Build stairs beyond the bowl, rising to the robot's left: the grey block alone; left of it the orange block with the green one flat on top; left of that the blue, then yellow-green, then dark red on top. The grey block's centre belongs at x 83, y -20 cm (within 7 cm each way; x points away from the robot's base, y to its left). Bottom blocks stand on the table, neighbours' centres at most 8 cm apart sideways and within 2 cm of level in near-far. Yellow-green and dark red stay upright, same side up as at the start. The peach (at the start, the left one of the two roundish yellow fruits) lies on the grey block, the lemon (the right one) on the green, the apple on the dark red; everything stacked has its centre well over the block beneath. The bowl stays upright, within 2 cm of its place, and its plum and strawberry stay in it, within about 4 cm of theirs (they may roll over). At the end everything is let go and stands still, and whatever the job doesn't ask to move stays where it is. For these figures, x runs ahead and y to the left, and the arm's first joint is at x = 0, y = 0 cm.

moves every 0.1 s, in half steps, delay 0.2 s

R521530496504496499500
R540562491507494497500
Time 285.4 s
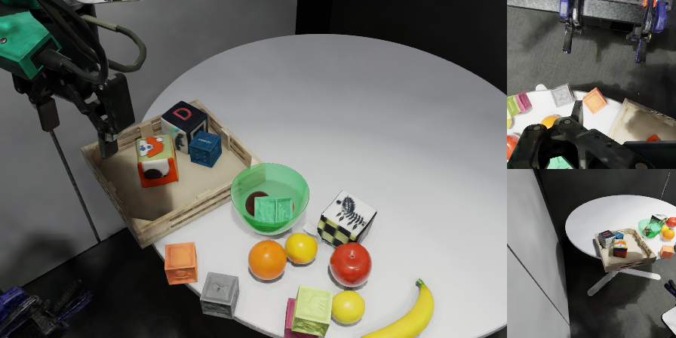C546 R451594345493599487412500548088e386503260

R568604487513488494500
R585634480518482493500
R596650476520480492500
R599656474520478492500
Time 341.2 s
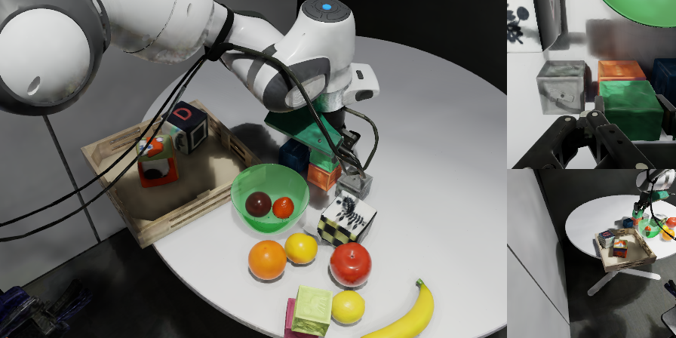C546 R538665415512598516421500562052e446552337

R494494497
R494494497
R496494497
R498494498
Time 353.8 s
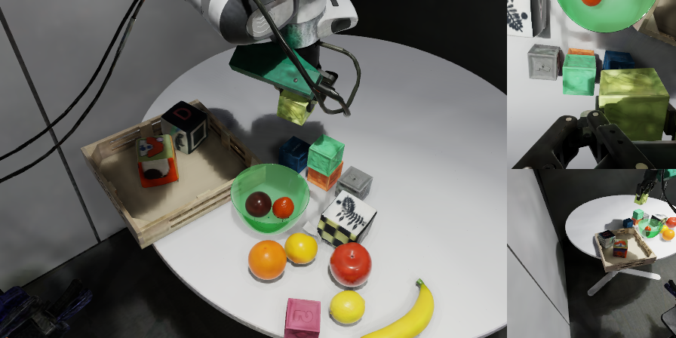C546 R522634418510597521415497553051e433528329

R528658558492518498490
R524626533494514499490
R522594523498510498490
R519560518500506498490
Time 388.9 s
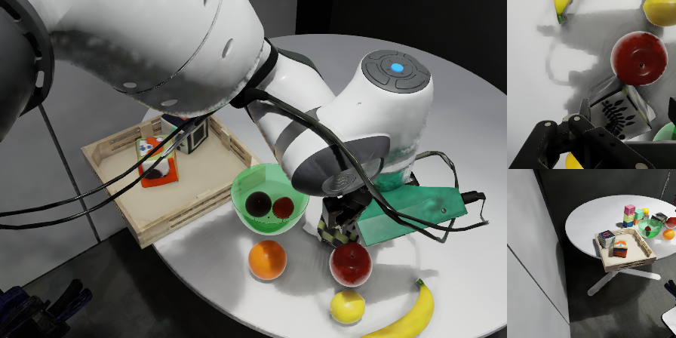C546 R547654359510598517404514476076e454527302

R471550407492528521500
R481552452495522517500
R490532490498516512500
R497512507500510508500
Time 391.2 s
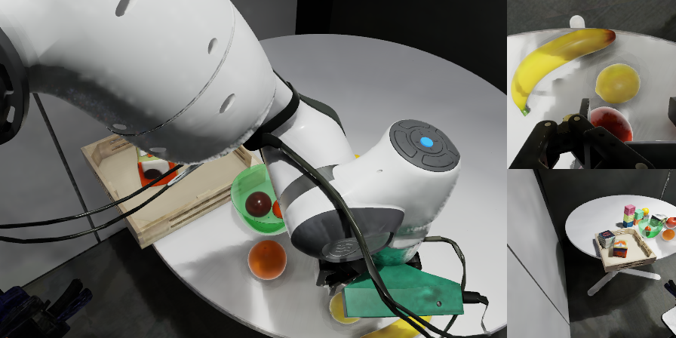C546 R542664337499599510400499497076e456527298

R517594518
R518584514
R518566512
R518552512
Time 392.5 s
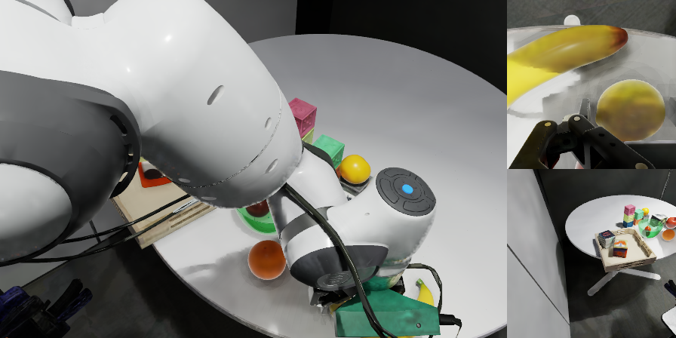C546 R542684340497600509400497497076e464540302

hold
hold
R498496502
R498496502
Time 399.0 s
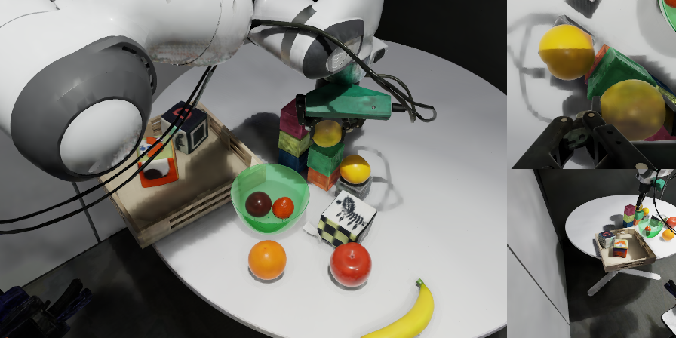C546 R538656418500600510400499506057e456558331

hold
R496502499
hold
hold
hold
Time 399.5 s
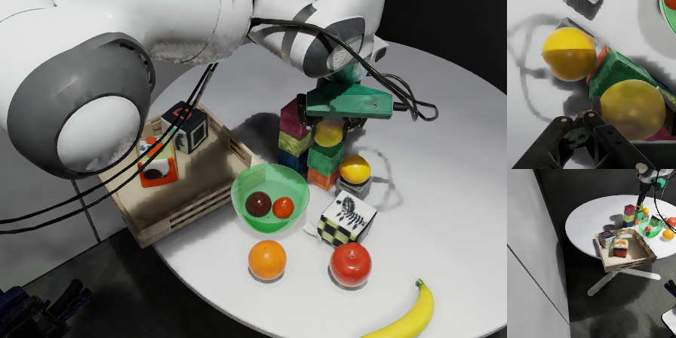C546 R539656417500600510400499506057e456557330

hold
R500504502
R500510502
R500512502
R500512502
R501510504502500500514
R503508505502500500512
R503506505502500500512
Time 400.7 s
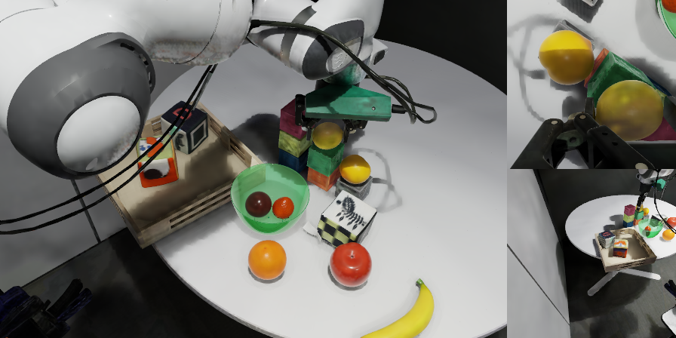C546 R538657417499600509400499506069e456557330

R503506505
R503506505
R503504505
R503502505
R498476498
R496452489
R494416478500504500500
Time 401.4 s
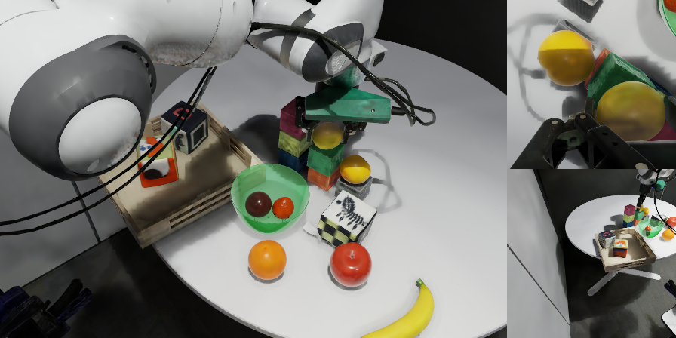C546 R538658417500600509400499506068e456557330

R492384468500510500500
R491382421500516502500
R490392374497522506500
R488436331495526507500
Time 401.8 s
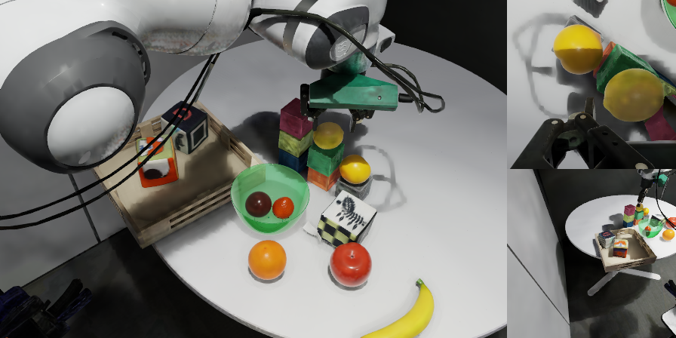C546 R541648417503599512400502508068e455552328

R486474308495528507500
R483512301497528506519
R477534304497528504519
R474548308498528502516
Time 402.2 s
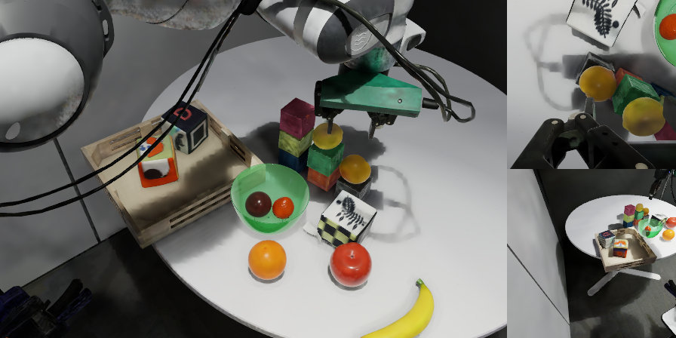C546 R545639397503599511402500520070e454538319

R471554313500526502506
R476570341500524502500
R481584364500522502500
R482578411500516500500
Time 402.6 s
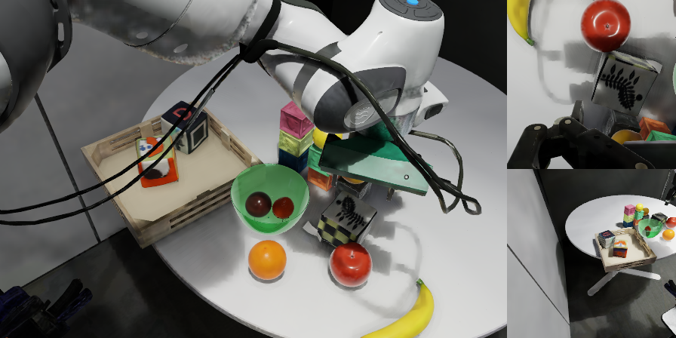C546 R547648370503600509406500535088e453530310

R484568448500512500500
R485538481
R488512498
R491496502
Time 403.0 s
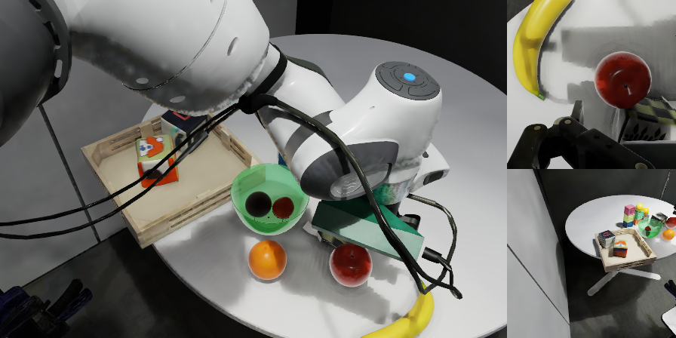C546 R546661356504600509410500544088e455530307

R493490503
R494490501
R494490499
R494490499
R494490499
R494490499
R494490497
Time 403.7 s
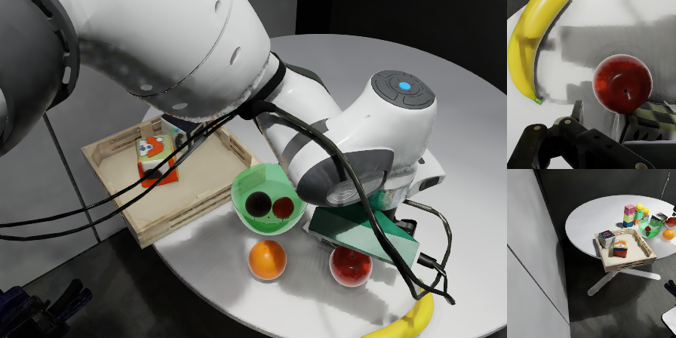C546 R546662357504600509410500544088e455531308

R493494495
R493496495
R491500494
R493500495
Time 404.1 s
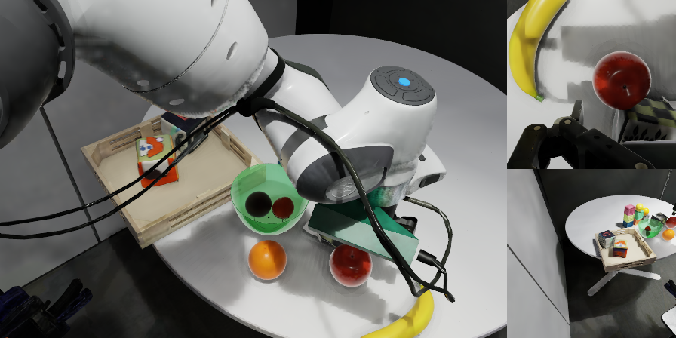C546 R546661357505599509411500545088e455531308

R496500497
hold
hold
hold
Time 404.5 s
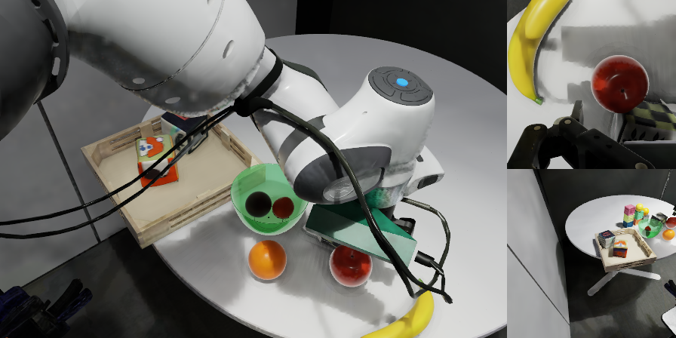C546 R545661356504600509411500545088e454530308

R504528509
R507554518
R510580520
R516600521
R523600521
R527590519
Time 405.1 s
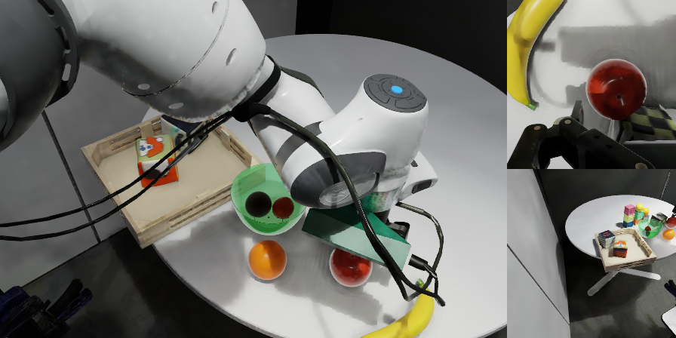C546 R543666357503600508410499545088e455532309

R529574520
R529562520
R527548519
R525542519
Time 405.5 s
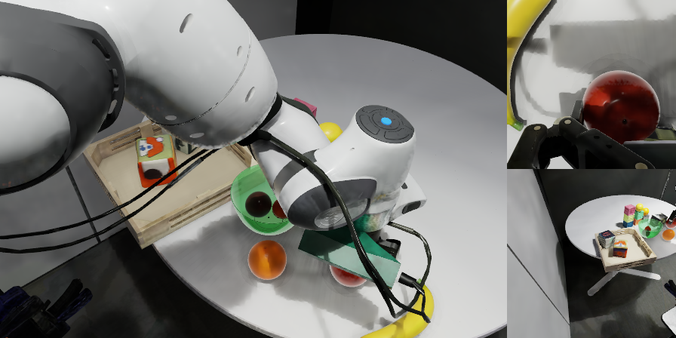C546 R543677357503600507410499545088e459539311

R518528514
R511516508
R511512508
R511510508
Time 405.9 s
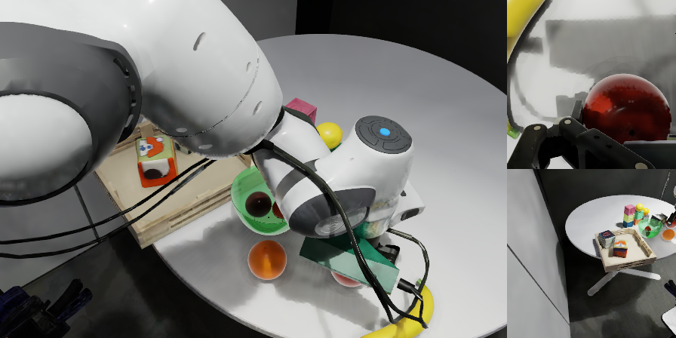C546 R544681357503600507411500545088e461542312

R511510508
R511512508
R509512508
R509512508
R507510507
R507508507
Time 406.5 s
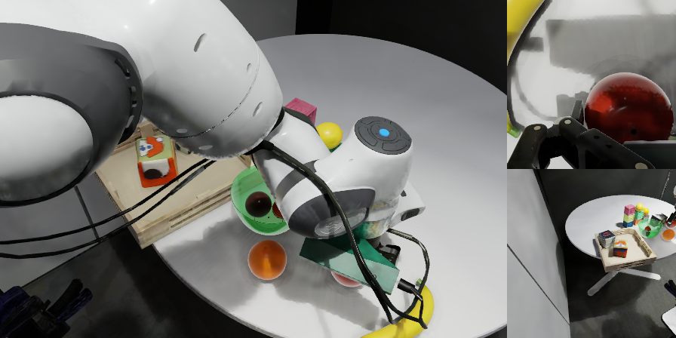C546 R544681358504600508411500545088e461542312

R507504505
R506502503
R504500501
hold
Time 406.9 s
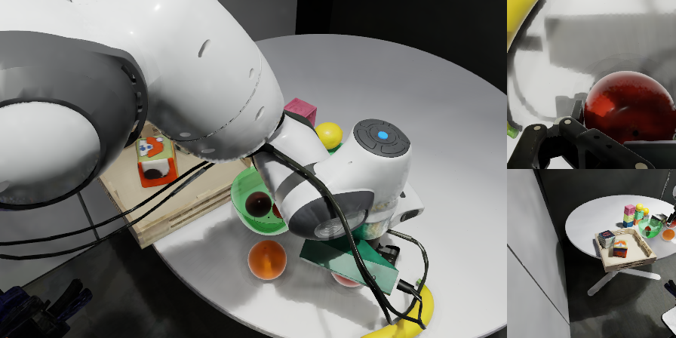C546 R545682358504600508411500545088e461543313

hold
hold
hold
hold
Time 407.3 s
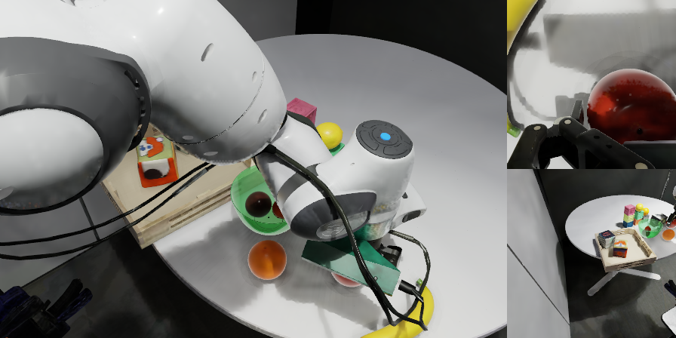C546 R545682359504600509411500545088e462543312

R498500498500498500460
R498500498500498500460
R498500498500498500460
R496500497500500500460
R494502497500500502460
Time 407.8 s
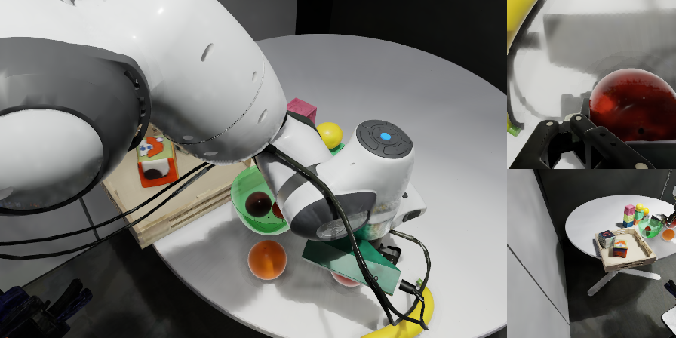C546 R546682359505599509411500545073e462543312

R494502497500500502460
R494502497500500502460
R494502497
R494502497
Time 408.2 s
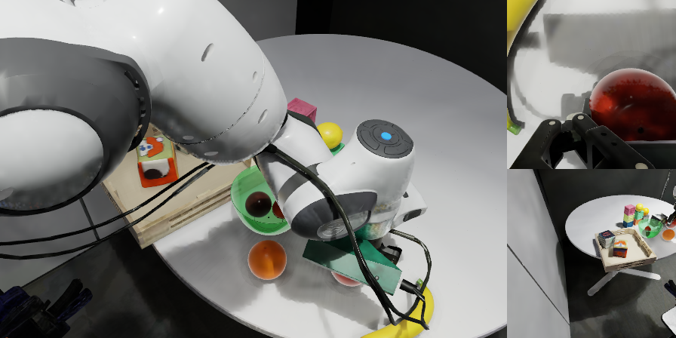C546 R546682359505599509410500545072e462543312

R494502497
R494502497
R484480487
R474458475
R470432468
R468408467
R465370481500502500490
R461346492
R460330529500506500490
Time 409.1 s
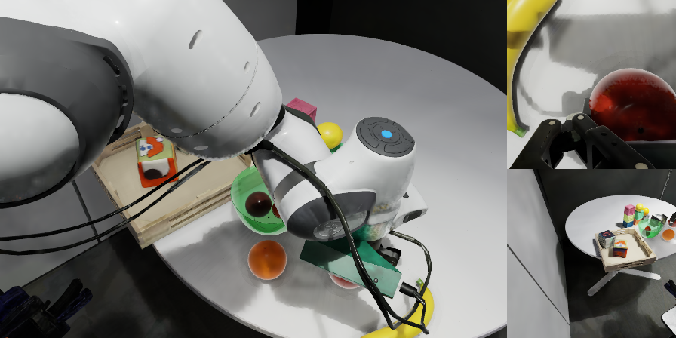C546 R544677355504600509411499545072e459538310

R460326560500508500490
R455344597498510498490
R452364621498510498490
R457390638496510497490
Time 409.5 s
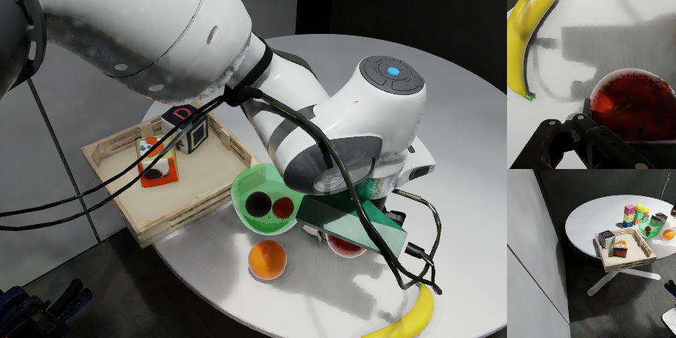C546 R540655360503599510411498545072e451527308

R466408644494512497490
R477422650494512497490
R483432653494512497490
R491444661494512497490
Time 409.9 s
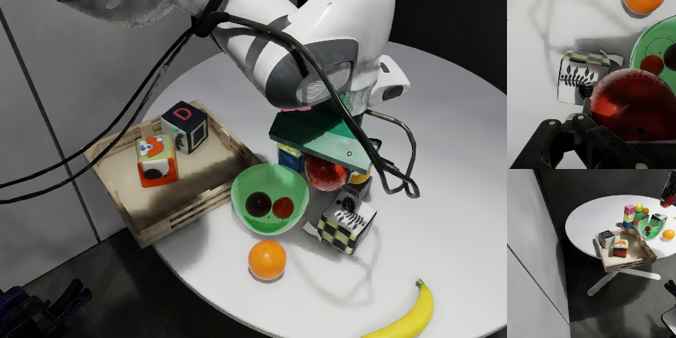C546 R531639382503599511412497547072e443522311

R496454668495514495490
R501470677493514495490
R501480684493514495490
R505508666495512495490
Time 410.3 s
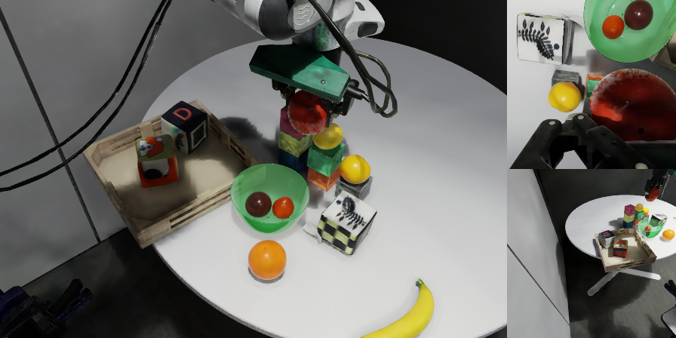C546 R525630405502599511413496549072e442527319

R510534649495512493490
R520554599495512493490
R527562562496510491490
R530548534496508491490
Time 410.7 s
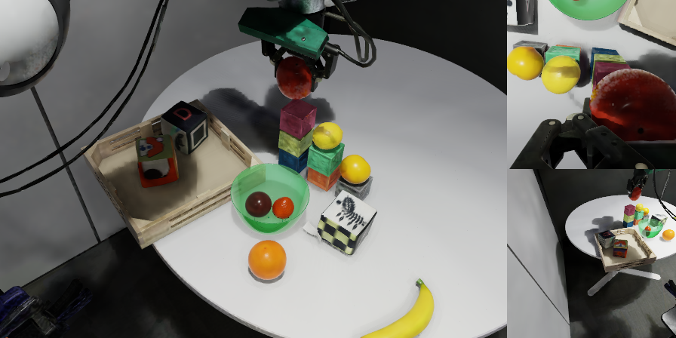C546 R521631428501599510415496552071e444540331

R528528522498508491490
R520512512498508491490
R512506502498508491490
R510496502498506491490
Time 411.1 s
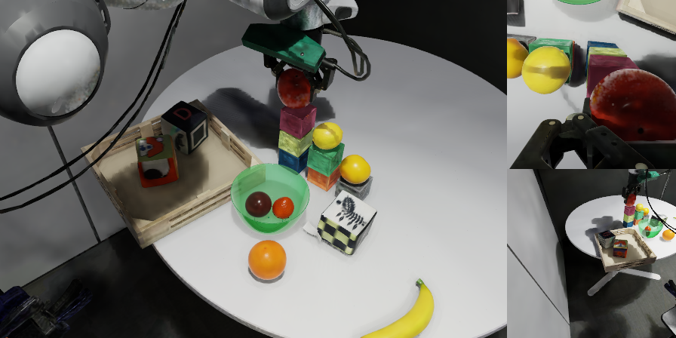C546 R523641433501600509415496553071e447550336

R510488502498506491490
R510488502498506491490
R510488502498506491490
R510488502498506491490
R510488502498506491490
R509490504500504492490
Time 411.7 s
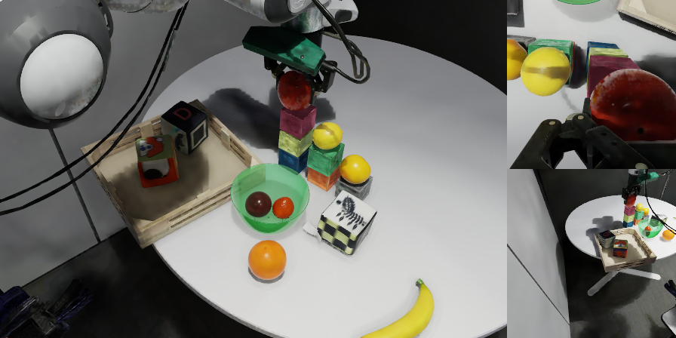C546 R523642432501600509415496553071e447550336

R505490505499504494490
R501492504
R500494502
hold
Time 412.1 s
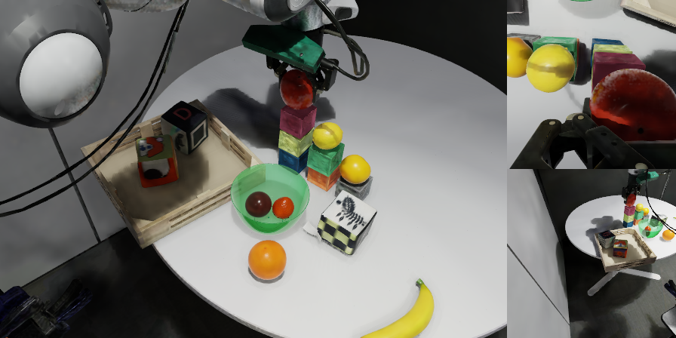C546 R524641433504600508417499555071e447550336

hold
hold
hold
hold
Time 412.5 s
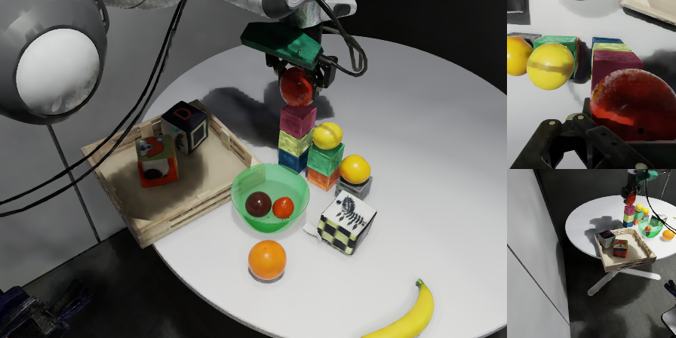C546 R524640433505600508417500556071e446550336

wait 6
R499508496
R500514492
R500516492
R502514492
R503510496502498500516
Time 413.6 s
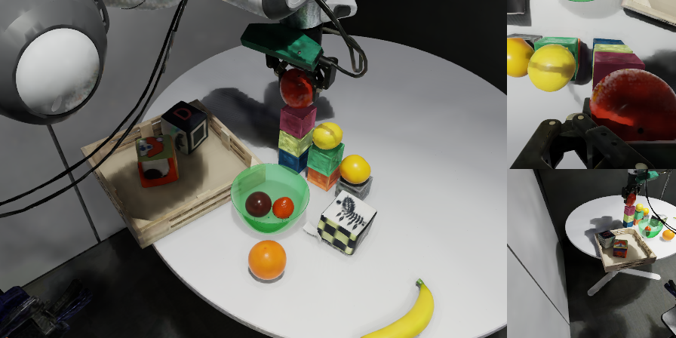C546 R524641432505600508417500556071e446550336

R502506498502498498516
R502504498502498498516
R501504496502498500509
R501502496
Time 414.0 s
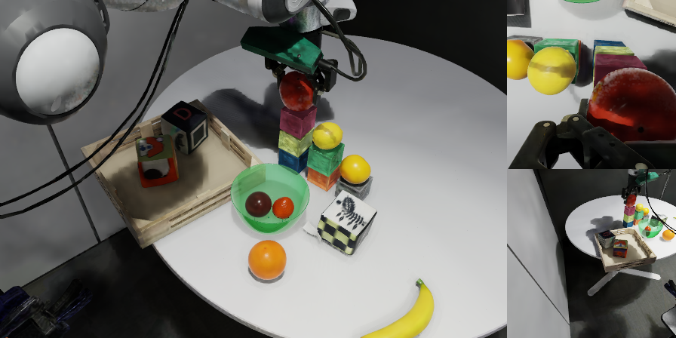C546 R524642432505600508417500556083e446550336

R501500496
hold
hold
hold
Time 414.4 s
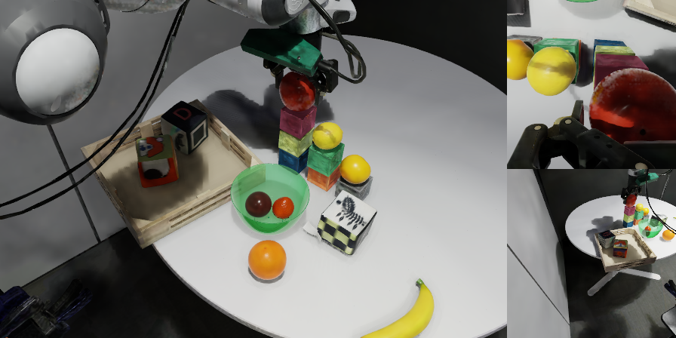C546 R524643432505600508417500556087e446550336

hold
R496498501
R491480494
R484460487
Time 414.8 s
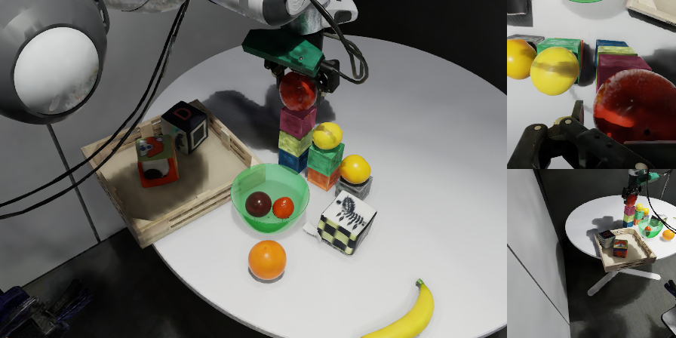C546 R525642431506600508417500555087e446549336

R481434484
R479416480
R474408475
R470406468
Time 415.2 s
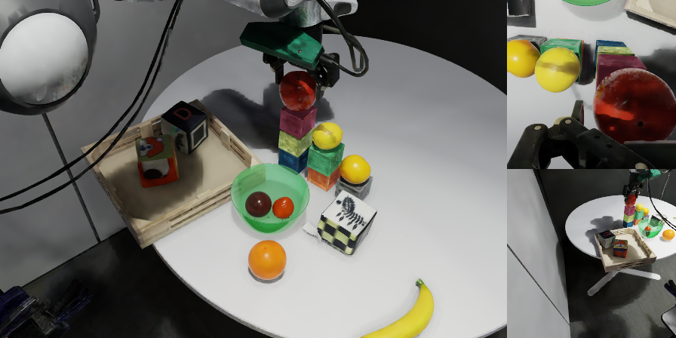C546 R524637431506599509416500555087e445545334

R460400454
R452392444
R452404444497500506500
R451418448497500506500
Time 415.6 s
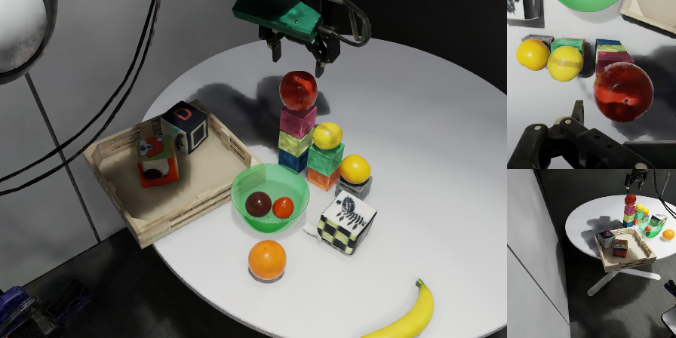C546 R522622427507599510416501555087e441535330

R468452467497500506500
R482482486
R493502497
R498510502
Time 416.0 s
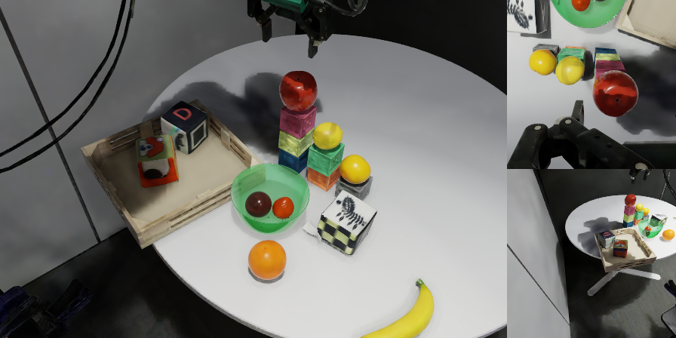C546 R517609422507599510416501555087e437526324

R499510504
R501506506
R501504506
R501504506
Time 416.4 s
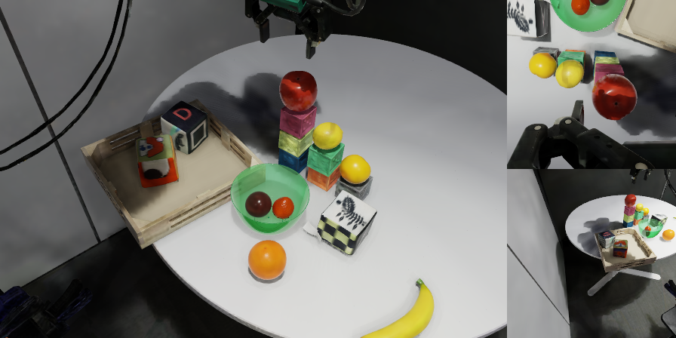C546 R516609421507599509416501555087e436525323

R503504507
R504502509
R506500509
R506500509
R505500507
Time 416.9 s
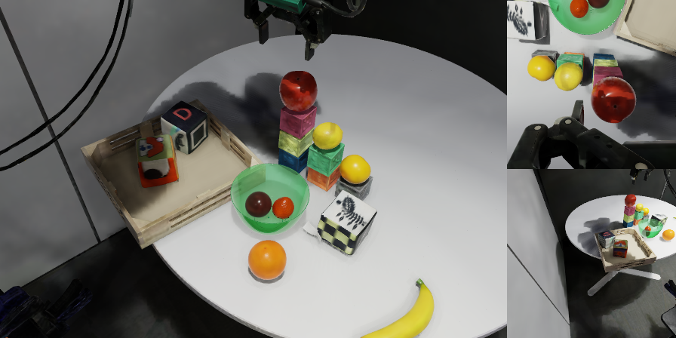C546 R516610421505600508416500555087e437525323

hold
hold
hold
hold
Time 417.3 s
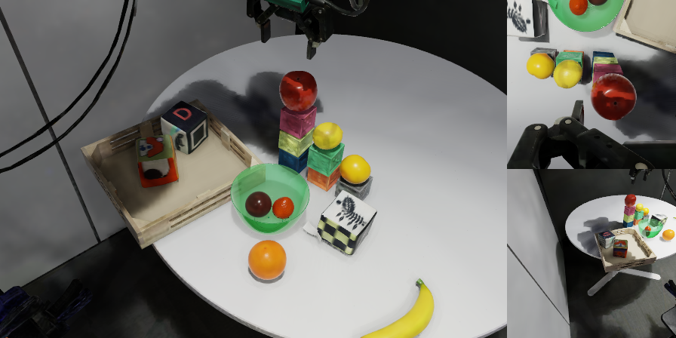C546 R517610422505600508416499555087e438527324

hold
R496500497
R496500497
R496500497
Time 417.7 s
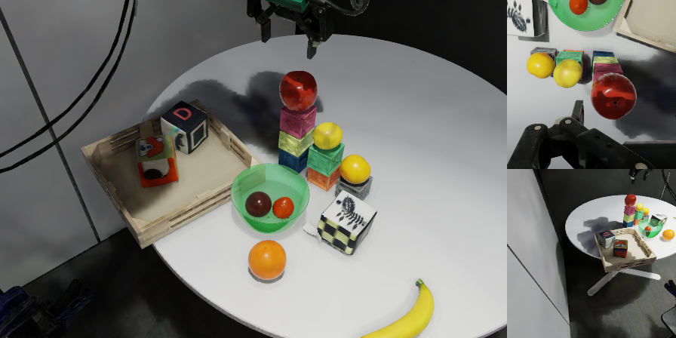C546 R517610422505600508416499555087e438527324

R498500498
R498500498
R498500498
R498500498
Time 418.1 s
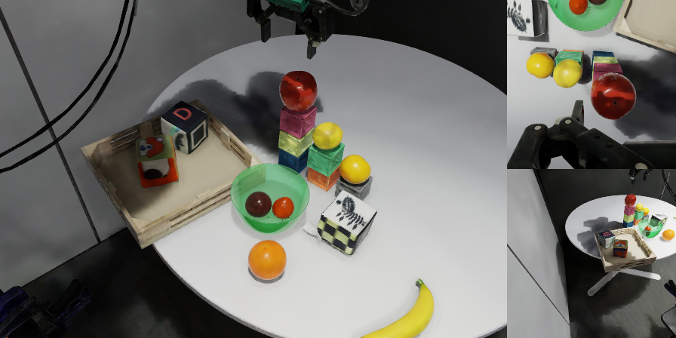C546 R517610422505600509416499555087e438527324

R498500498
R498500498
R498500498
R498500498
